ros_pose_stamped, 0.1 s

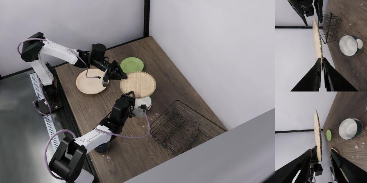R 346 -52 231, 67 69 -27, -18 -20 -96, 44. L 369 79 227, 56 -79 -25, -16 20 -97, 5. Camera 38 -725 1232, 28 55 -79, 89 -45 0
right_pose: {position: {x: 0.3460, y: -0.0522, z: 0.2315}, orientation: {x: -0.739, y: 0.298, z: -0.231, w: 0.559}}
right_gripper: {position: 0.0435}
left_pose: {position: {x: 0.3692, y: 0.0792, z: 0.2266}, orientation: {x: -0.247, y: 0.752, z: -0.583, w: 0.180}}
left_gripper: {position: 0.0049}

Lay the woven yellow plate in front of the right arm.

right_pose: {position: {x: 0.3481, y: -0.0544, z: 0.2325}, orientation: {x: -0.738, y: 0.297, z: -0.245, w: 0.554}}
right_gripper: {position: 0.0000}
left_pose: {position: {x: 0.3691, y: 0.0791, z: 0.2267}, orientation: {x: -0.246, y: 0.752, z: -0.584, w: 0.180}}
left_gripper: {position: 0.0000}
